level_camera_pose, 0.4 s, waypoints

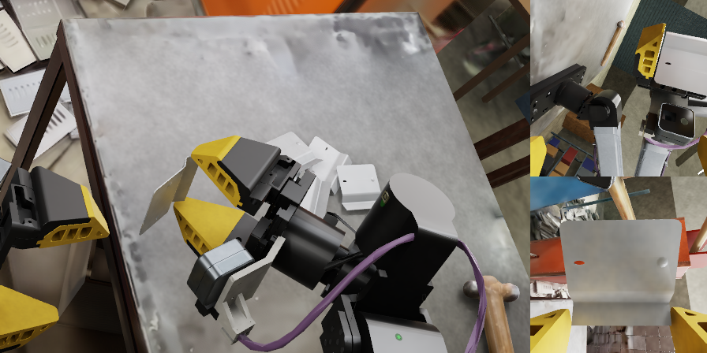R 169 525 262, -85 22 48, -8 -96 28, 59. L 74 547 178, 97 24 10, 17 -87 47, 93. Camera 714, 37 82 44, 91 -41 0
R542631316415522548492404528059 L519637294597524510517413547093

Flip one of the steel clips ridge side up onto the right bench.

R541628314412515546494402520053 L525630311599499515495403523093
